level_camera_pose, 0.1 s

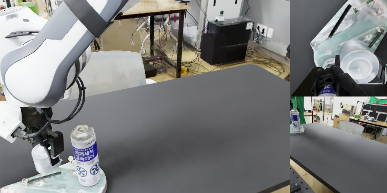R -239 457 469, 1 100 -1, -81 1 59, 58. Camera 605, 0 52 85, 100 0 0
R440614367501600499419501559058

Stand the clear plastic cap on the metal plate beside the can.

R438625368501600499421501561017
